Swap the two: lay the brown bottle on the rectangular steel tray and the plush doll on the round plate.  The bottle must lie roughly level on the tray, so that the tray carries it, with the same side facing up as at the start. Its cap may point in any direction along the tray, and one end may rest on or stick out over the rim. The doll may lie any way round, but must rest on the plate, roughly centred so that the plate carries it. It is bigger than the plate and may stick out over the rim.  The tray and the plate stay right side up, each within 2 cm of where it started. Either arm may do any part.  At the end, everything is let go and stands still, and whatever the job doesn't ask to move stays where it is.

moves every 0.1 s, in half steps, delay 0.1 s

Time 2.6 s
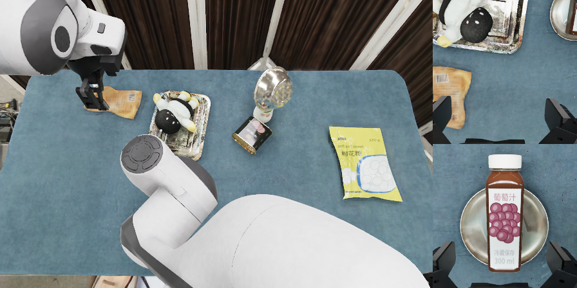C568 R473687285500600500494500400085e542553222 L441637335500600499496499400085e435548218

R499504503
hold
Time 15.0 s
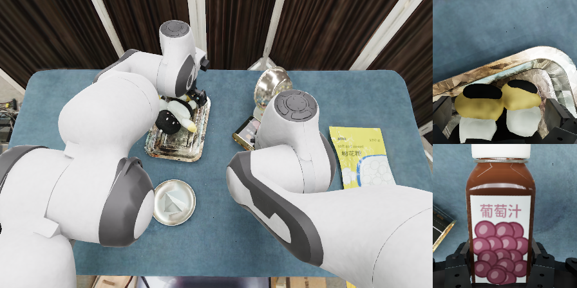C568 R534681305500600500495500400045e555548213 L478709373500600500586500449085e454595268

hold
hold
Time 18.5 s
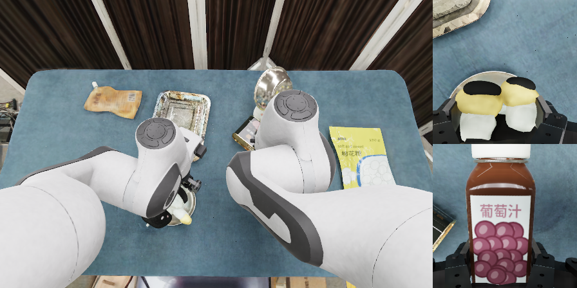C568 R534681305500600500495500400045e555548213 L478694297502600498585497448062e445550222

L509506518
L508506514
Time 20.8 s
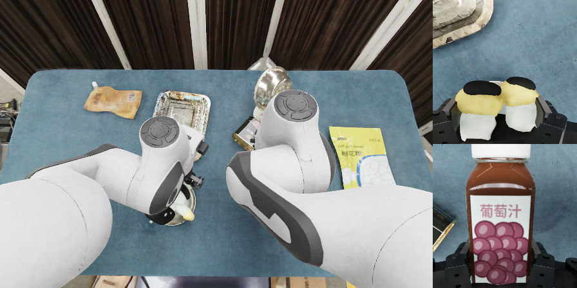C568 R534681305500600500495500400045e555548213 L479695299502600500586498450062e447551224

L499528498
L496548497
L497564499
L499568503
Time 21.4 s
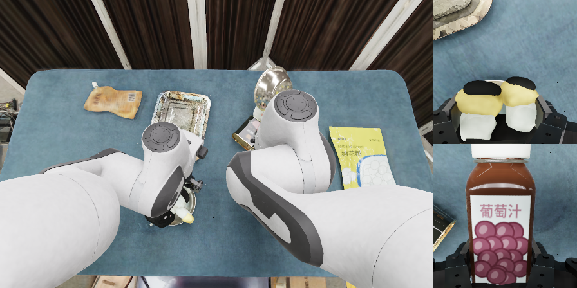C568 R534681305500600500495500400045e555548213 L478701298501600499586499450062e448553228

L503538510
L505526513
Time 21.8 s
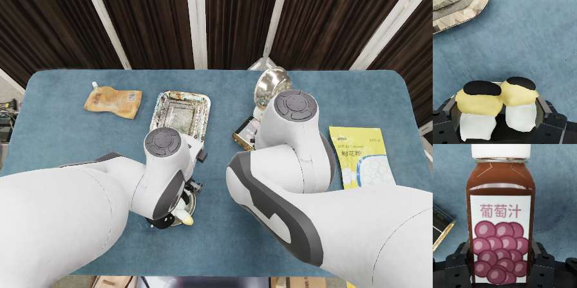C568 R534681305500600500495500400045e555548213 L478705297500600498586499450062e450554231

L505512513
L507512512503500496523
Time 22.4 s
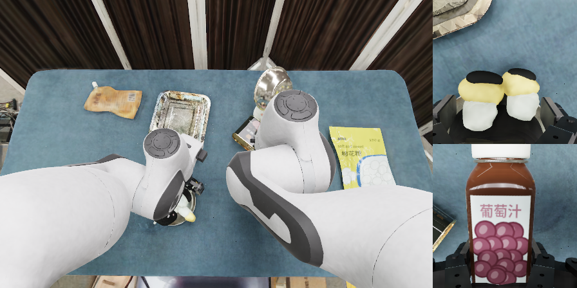C568 R534681305500600500495500400045e555548213 L478706298502600500587499450081e450555232

L505504504
L504500503
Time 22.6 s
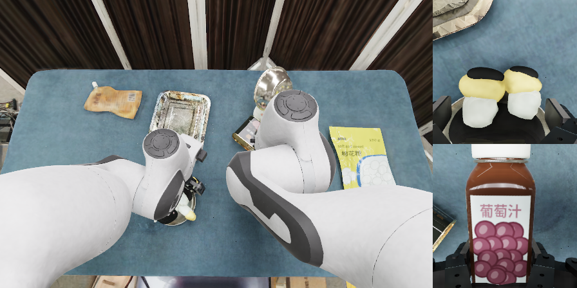C568 R534681305500600500495500400045e555548213 L478707299502600500587498450085e450555233

hold
hold
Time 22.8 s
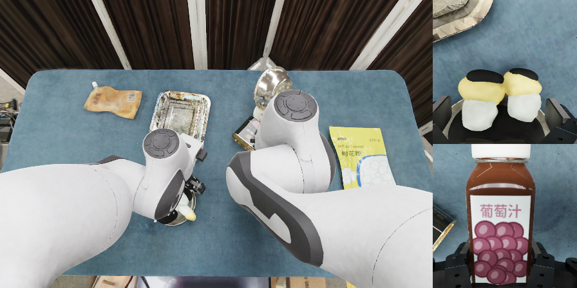C568 R534681305500600500495500400045e555548213 L479707299503600500587498450085e450556233

hold
hold
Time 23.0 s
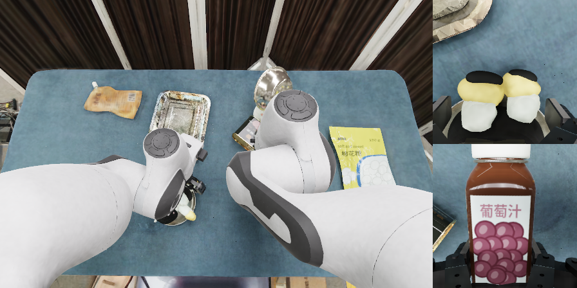C568 R534681305500600500495500400045e555548213 L479707299503600500586498450085e450556233

hold
L499480498
L499464498
R485500510500494500490 L494420497
R470500521500488500490 L486380491
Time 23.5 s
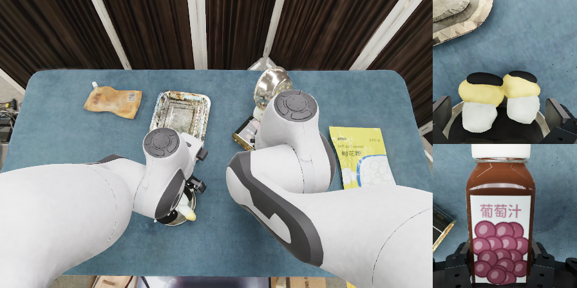C568 R534681305500600500495500400045e555548213 L479706300503600501586498450085e450555232

R433502545498468501490 L449352477
R400504572496450502490 L413340465
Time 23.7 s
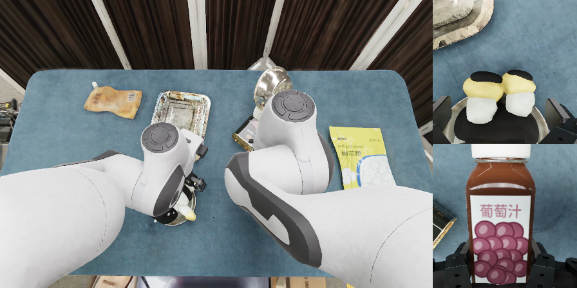C568 R532680305501600501497501400045e554548213 L479699300503600500587497450085e448553228

R372510592493426504490 L365366448
R356518605488410504490 L333398431498502505500
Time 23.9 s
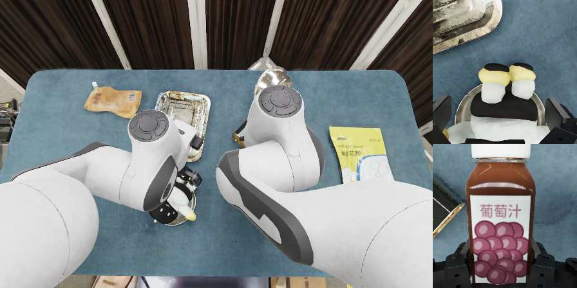C568 R526679309501600502509502400045e553549215 L475689301504600500587497450085e443549219

R357526609487400505490 L316430420499502507500
R362530611487396505490 L315448413499502507500
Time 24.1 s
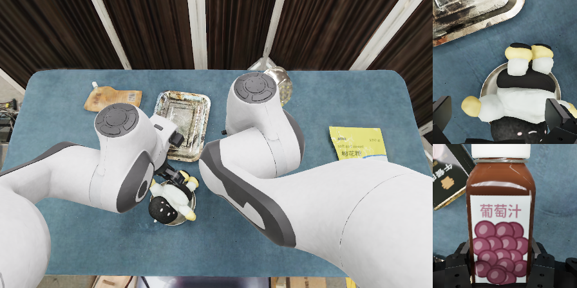C568 R516678314501600501531501405045e552551221 L463681298503600501587497450085e437546210

R366532611488394507490 L322456414498502505500
R369530611486392508490 L329458415
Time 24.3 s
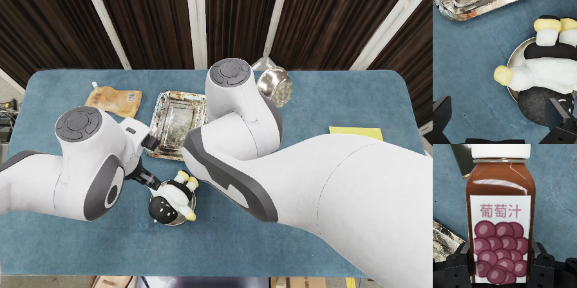C568 R506679321501600500554499416045e551555229 L449678295502600501587499451085e433545202

R361532613486394508490 L351460421
R354534617487394509490 L371464429
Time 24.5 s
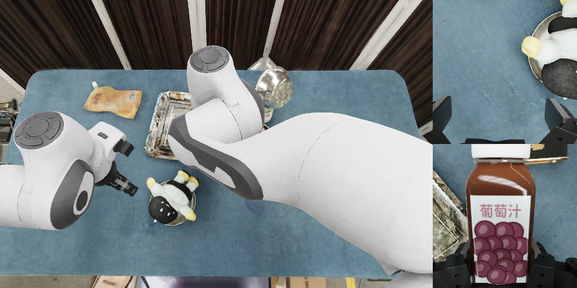C568 R498679327501600499575498434045e549560237 L436675291501600500587499451085e430545194

R354560617487404509490 L407472441
R358588613487412509490 L434480449
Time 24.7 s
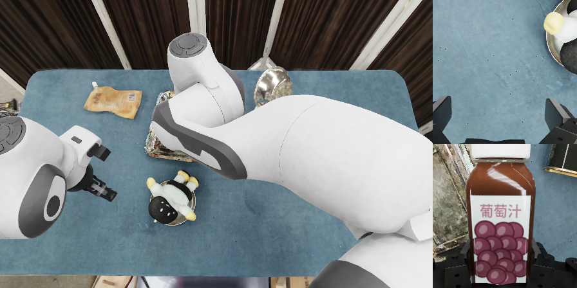C568 R488680334502600498589497455045e546567244 L426673287501600501587499451085e428545189

R389624594489440508490 L467488459
R418652576489464508490 L486496466
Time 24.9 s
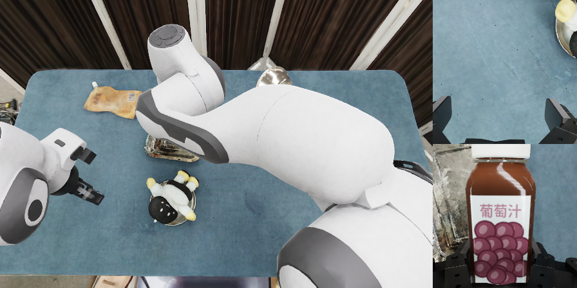C568 R478684340502600497597498475045e542576252 L421671285502600501587499451085e428546185

R456646553490484507490 L496498472497504504500
R482628542491492505490 L497500474496502505500
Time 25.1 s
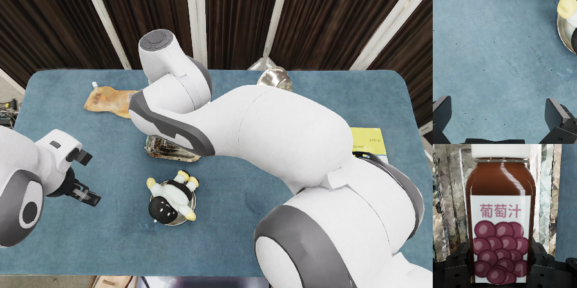C568 R472694343501600495599498483045e539586258 L420671285502600501587499451085e428546184

R493594533496496505490 L498500476
R494564531498496505490 L498500476
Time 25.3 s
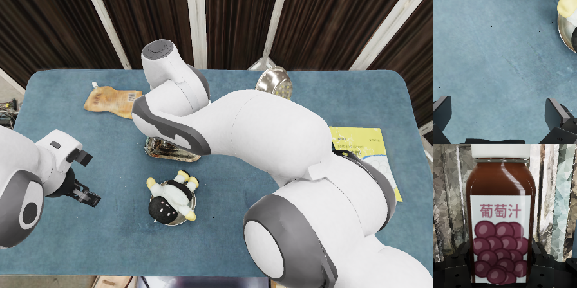C568 R471703345501600493599498484045e537593261 L420671284501600501587500450085e428546183

R491542525500496504490 L500500479
R492532523500496504490 L501498486
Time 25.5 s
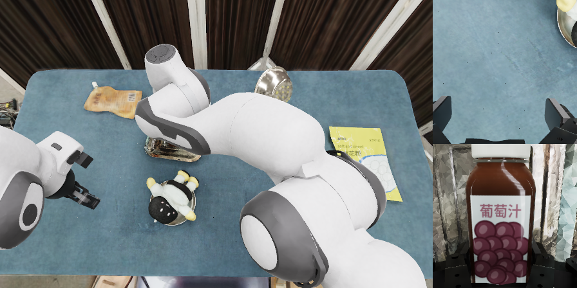C568 R471707345501600492599498484045e536596262 L420671283500600500586500449085e427546183

R493524520500496504490 L502498492
R493522517500496504490
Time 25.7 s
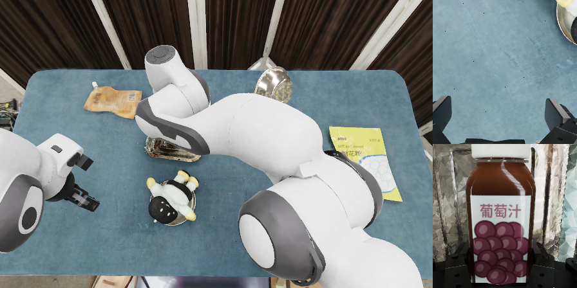C568 R471708346501600492599498485045e536597263 L420671282500600499586500449085e427546181

R495520516500496504490
R495520516498496505490
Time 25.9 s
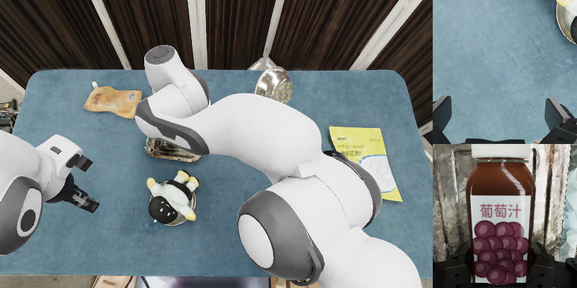C568 R471708346501600493599498485045e536597263 L420671281500600500587500450085e427546180

R495520516498496505490
R495520516498496505490
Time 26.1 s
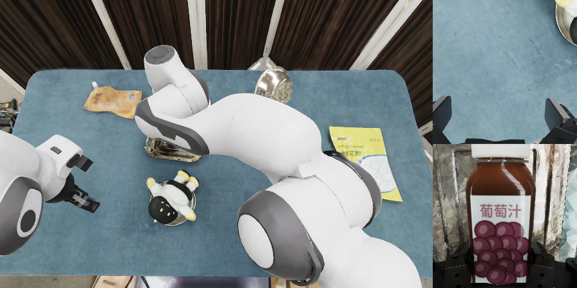C568 R471708346501600493599498485045e536597263 L420671281500600500587500450085e427546180

R496520514
R496516509
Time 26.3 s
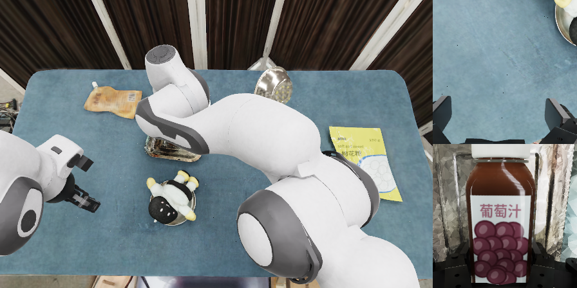C568 R471709347501600493599498486045e536599263 L420671281500600500587500450085e427546180

R496508505
R496500500
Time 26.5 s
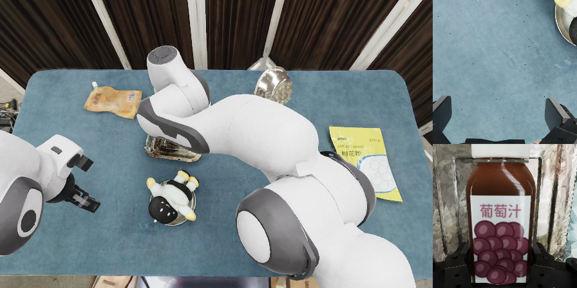C568 R471711348500600493599499487045e535600264 L420671281500600500587500450085e427546180

R495500496
R496500493
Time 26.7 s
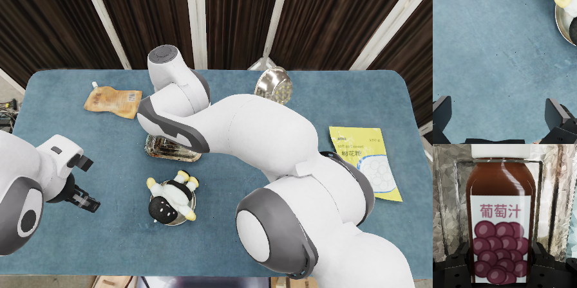C568 R471711349500600493599499487045e535601264 L420671281500600500587500450085e427546180

R496500493
R496500493
R496500493
R499500494
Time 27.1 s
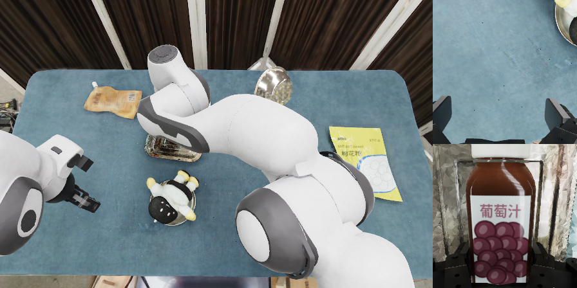C568 R470711349500600493599499487045e535601264 L420671281500600500587500450085e427546180

R500500496
R500500496 L497500504
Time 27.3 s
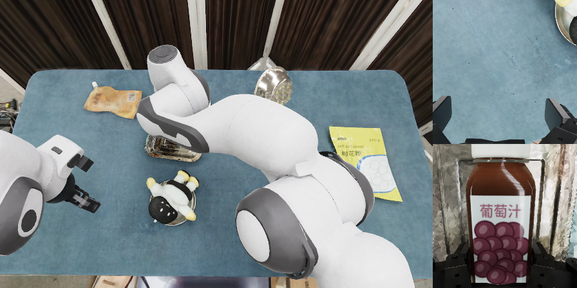C568 R470711348499600492599500487045e535601264 L420671281500600499587500450085e427546181

R503500496 L497498504
L497498504
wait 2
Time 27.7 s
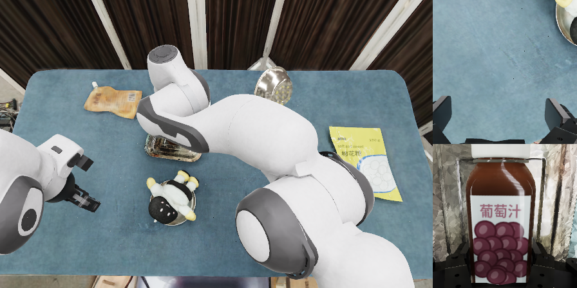C568 R470711348499600492599500487045e535601264 L420671282500600499587500450085e427546181

hold
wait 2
R503500496500500500540
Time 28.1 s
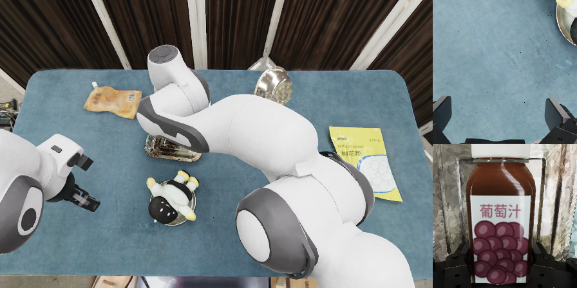C568 R470711348499600492599500487045e535601264 L420671282500600500587500450085e427546181

R503500496500500500540
R504500498500500500540
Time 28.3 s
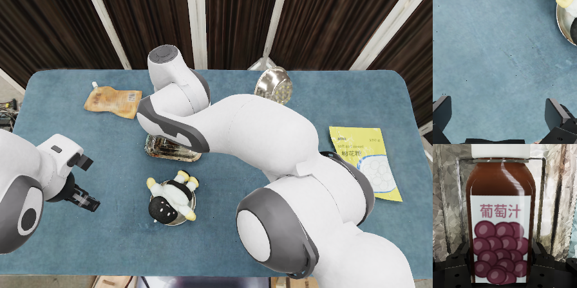C568 R470711348499600492599500486049e536601264 L420671282500600500587500450085e427546181

R502498499502500499532
R503496501502500499524
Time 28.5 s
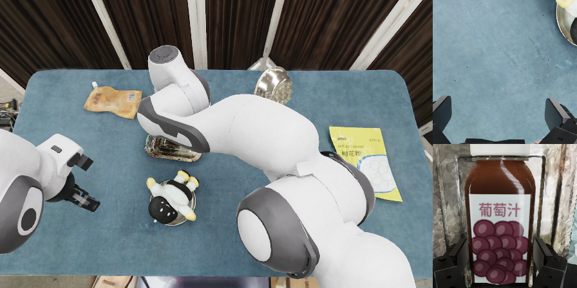C568 R470711348499600492599500486065e536601264 L420671282500600500587500450085e427546181

R501496502502500499516
R501474502502500499507
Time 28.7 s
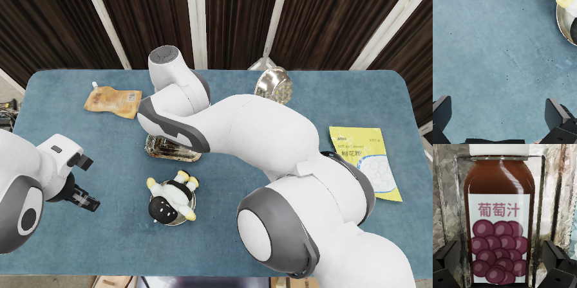C568 R470711348499600492599500486081e536601264 L420671282500600500587500450085e427546181

R501452502
R501400502
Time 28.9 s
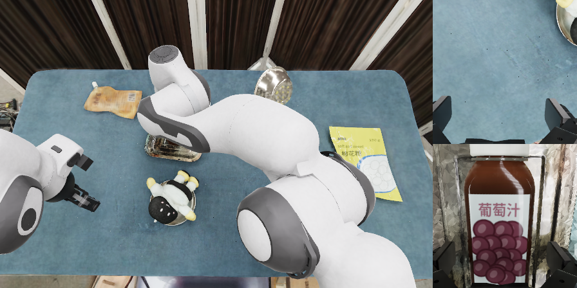C568 R470710348499600492599500486085e536600264 L420671282500600500587500450085e427546181

R503354496
R507330492
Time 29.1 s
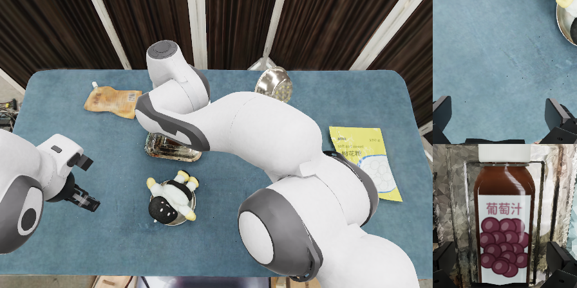C568 R469704349498600493599501486084e536598263 L420671282500600500587500450085e427546181

R510322490
R513358486
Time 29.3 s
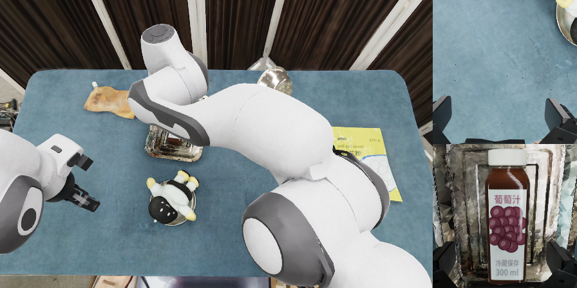C568 R469692350497600493599502486084e537592261 L420671282500600500587500450085e427546181

R513400486
R511450487
